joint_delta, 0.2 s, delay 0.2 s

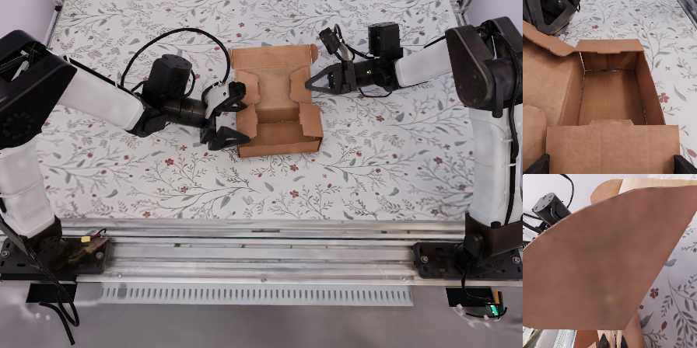R joints 18 135 74 21 -83 15, 381 -103 80, -20 98 -8, 59 6 -81, 6. L joints -37 113 47 31 43 23, 281 43 69, 7 -91 -42, -100 -8 1, 80. Camera -179 13 750, 45 -1 -90, 1 -100 2

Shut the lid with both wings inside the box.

R506498497507501507499 L492497503488485510515
